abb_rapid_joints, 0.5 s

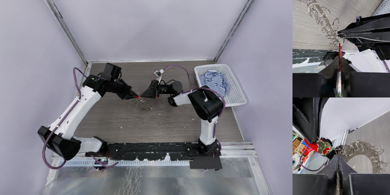R joints 31 115 53 87 -62 64, 277 51 206, -9 97 20, 73 21 -65, 2. L joints -27 78 81 -61 16 -73, 248 88 251, 33 -49 -81, 56 -60 58, 3. Camera -112 15 856, 49 2 -87, 0 -100 -3
T_ROB_R: MoveAbsJ [30.6,115.4,53.3,87.2,-62.4,63.9], vmax, fine, tool0;
T_ROB_R: g_MoveTo 2.0;
T_ROB_L: MoveAbsJ [-26.9,78.0,80.8,-60.5,16.1,-73.0], vmax, fine, tool0;
T_ROB_L: g_MoveTo 3.5;

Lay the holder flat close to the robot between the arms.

T_ROB_R: MoveAbsJ [30.7,115.1,53.3,88.0,-61.2,64.0], vmax, fine, tool0;
T_ROB_R: g_MoveTo 0.0;
T_ROB_L: MoveAbsJ [-27.0,78.6,81.3,-61.6,15.8,-72.7], vmax, fine, tool0;
T_ROB_L: g_MoveTo 0.0;
